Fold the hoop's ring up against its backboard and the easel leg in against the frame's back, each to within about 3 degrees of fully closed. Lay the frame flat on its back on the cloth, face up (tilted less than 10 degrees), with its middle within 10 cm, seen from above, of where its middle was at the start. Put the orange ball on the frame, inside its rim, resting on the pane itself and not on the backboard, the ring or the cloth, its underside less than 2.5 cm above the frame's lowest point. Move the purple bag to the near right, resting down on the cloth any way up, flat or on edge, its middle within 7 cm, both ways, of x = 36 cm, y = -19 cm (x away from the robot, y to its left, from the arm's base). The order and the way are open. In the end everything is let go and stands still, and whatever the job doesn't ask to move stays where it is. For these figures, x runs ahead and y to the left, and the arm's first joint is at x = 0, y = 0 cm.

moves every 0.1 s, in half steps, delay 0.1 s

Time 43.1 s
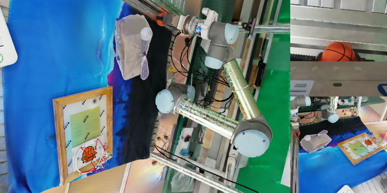C644 R737657254505599516402501521062

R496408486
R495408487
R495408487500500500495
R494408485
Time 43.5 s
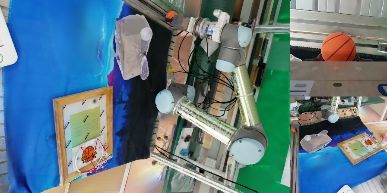C644 R736642252505599516402501521055

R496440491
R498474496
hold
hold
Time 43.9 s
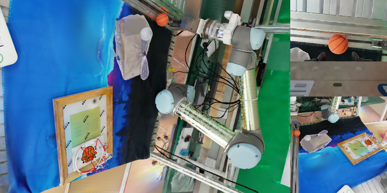C644 R735635250505599516402501521055

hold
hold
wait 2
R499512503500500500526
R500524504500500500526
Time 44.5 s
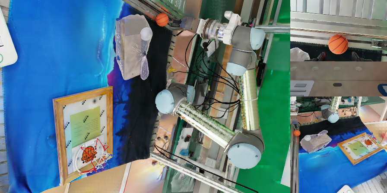C644 R735635251505599516402501521066

R498534505500500500515
R498534505
R498530505
R500530504500500500510
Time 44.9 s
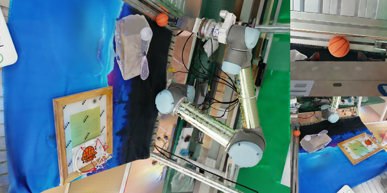C644 R735641252505599516402501521081

R500530504500500500510
R502534504500500500506
R502534504
R501524502
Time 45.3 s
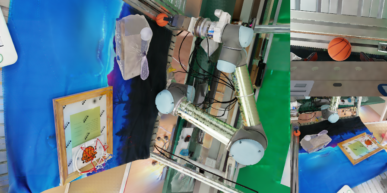C644 R735647253505599516402501521091

R502524504
R502526504
R502534506
R502532506
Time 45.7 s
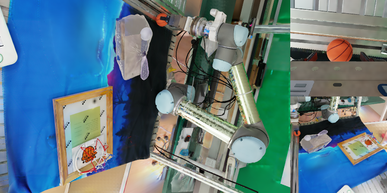C644 R735651253505599516402501521091

R502532506
R502532504
R502534504
R502524504
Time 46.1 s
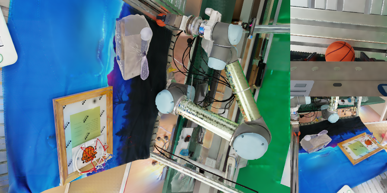C644 R735657254505599516402501521091

R503518503
R503514501
R502512499500500500460
R500506500500500500460
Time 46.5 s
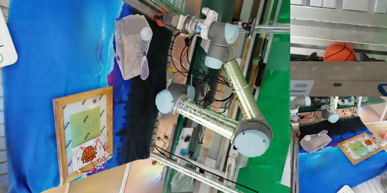C644 R736660255505599516402501521077

R500500500500500500472
R500500500500500500488
R500500500500500500488
R500500500500500500488
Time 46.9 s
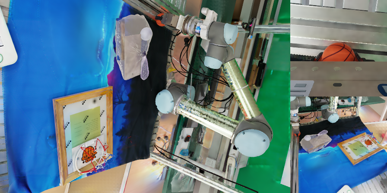C644 R736660255505599516402501521062

R498468494
R495434489
R496408484
R496408484
R496408484
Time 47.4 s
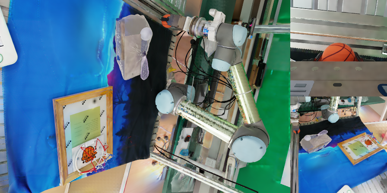C644 R735645252505599516402501521062

R495408487
R496442491
R498474496
hold
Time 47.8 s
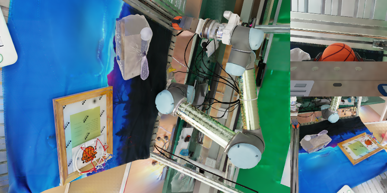C644 R735636251505599516402501521062

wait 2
R494500500
R473498503
R443496504499496503490
R408494504497494503490
R380496498496492506490
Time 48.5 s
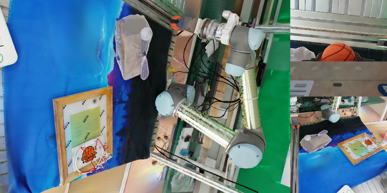C644 R726635251503599516402500520062

R349498487495492504490
R329498474493490505490
R308500455493490505490
R296504434492488506490
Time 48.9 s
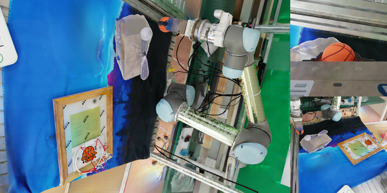C644 R697634247500599513401498514062

R286508408493488503490
R284510383492488501490
R290514356491488499490
R303518335491488499490
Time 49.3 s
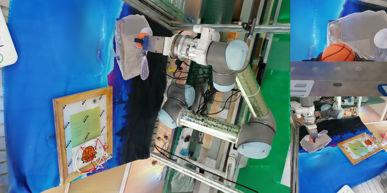C644 R658636227497600508400497507062

R319522318491488499490
R341524307493490499490
R366524305492490497490
R391524312494492496490
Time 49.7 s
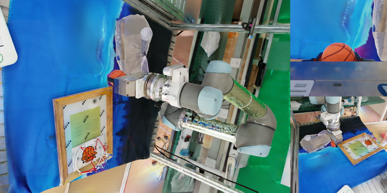C644 R628640194498600503400498500062

R416524327496492495490
R440520352497494497490
R460516389
R478510431
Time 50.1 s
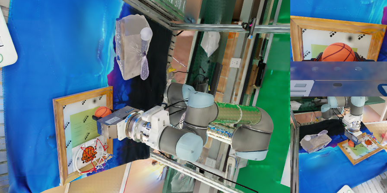C644 R615643165500600500400500496062

R489506470
R497502493
hold
hold
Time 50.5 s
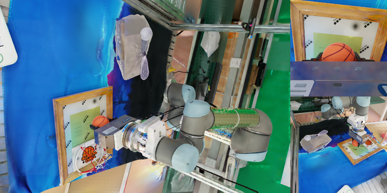C644 R614644162500600500400500496062

hold
R497512499
R497524499
R499534498
R502536499
R502534499
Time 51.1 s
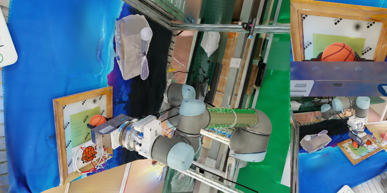C644 R613648162500600500400500496062

R502534499
R502534499
R502528499
R502522499
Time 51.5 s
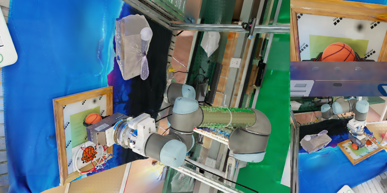C644 R613654162500600500400500496062

R500518500
R502512499499498498525
R502506499499498498525
R502502499500498500517
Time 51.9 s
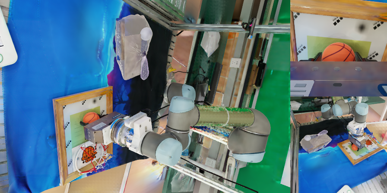C644 R614656162500600500400500495084

hold
hold
hold
hold
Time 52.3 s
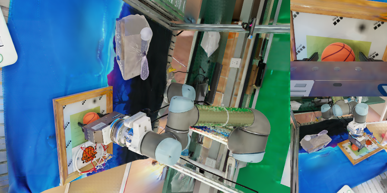C644 R614657162500600500400500495085

R500462500
R500428500
R506400498
R511402495
R537406489
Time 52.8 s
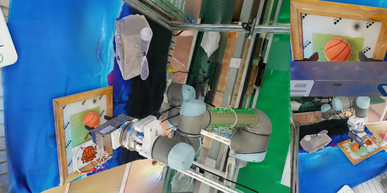C644 R615642162500600500400500495085

R558410482
R574414475
R574416475
R574418475
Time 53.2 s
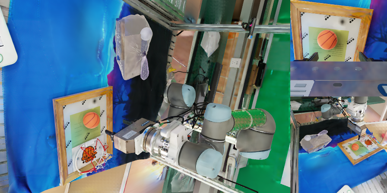C644 R628624158500600500400500495085

R577416476
R576416475
R574414475
R546446485
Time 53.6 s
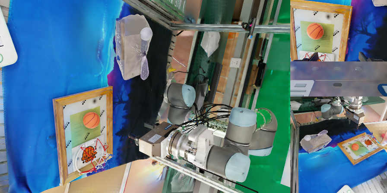C644 R640611154500600500400500495085

R519478494
hold
hold
hold
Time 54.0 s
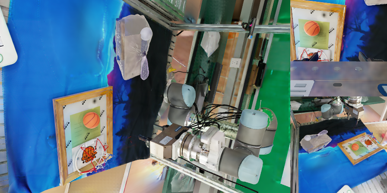C644 R642607153500600500400500495085

hold
hold
hold
hold
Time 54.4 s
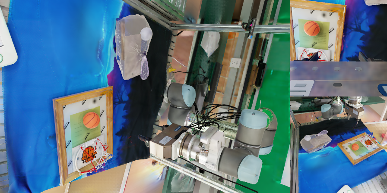C644 R642608153500600500400500495085

hold
hold
hold
hold
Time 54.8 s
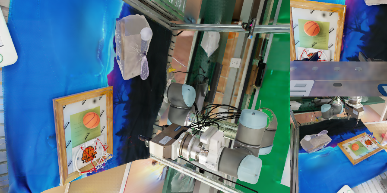C644 R642608153500600500400500495085

hold
hold
hold
hold
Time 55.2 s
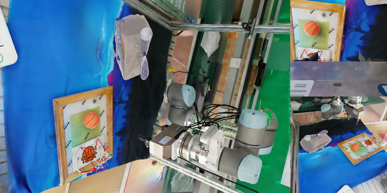C644 R642608153500600500400500495085

done
